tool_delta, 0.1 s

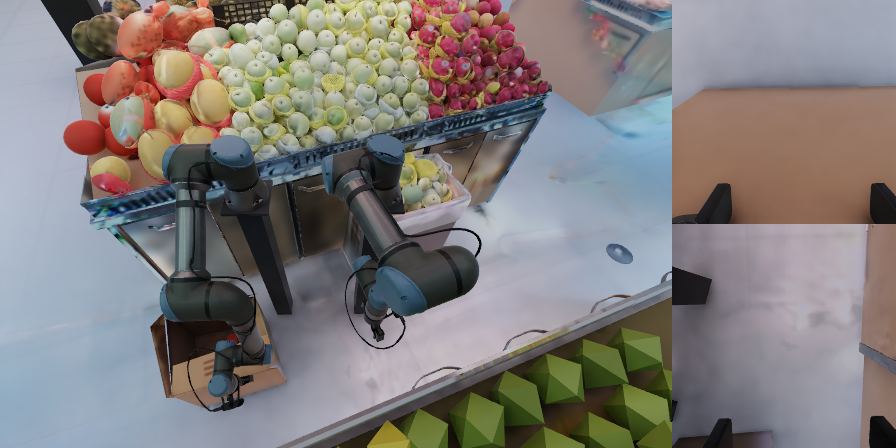R 138 1236 409, 1 100 0, 35 0 -94, 87. L -441 1563 262, -5 98 17, -96 0 -27, 88. Camera 1891, 0 80 59, 100 0 0

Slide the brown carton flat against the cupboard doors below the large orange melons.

R500500500500500500501 L485500504500498499500
